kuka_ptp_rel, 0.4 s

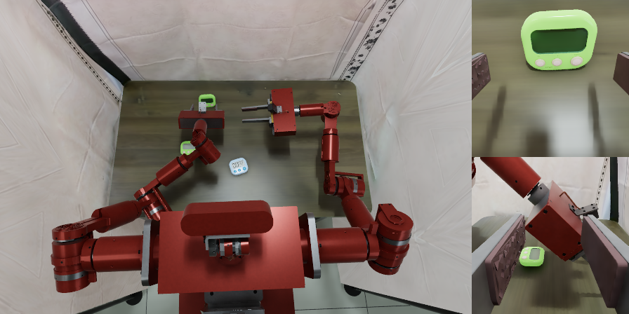R joints 137 -90 -81 -49 78 97 -85, 458 -62 199, 0 100 -10, 100 0 0, 38. L joints -111 -110 146 -81 32 83 -54, 561 96 67, 72 0 -69, -3 -100 -2, 87. Camera -16 -18 1202, 30 0 -95, -4 -100 -1

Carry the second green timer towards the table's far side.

R: GRIP(37.6)
L: PTP_REL {A1 -12.61, A2 -0.50, A3 -3.56, A4 3.40, A5 -20.71, A6 12.50, A7 3.33}
L: GRIP(87.8)
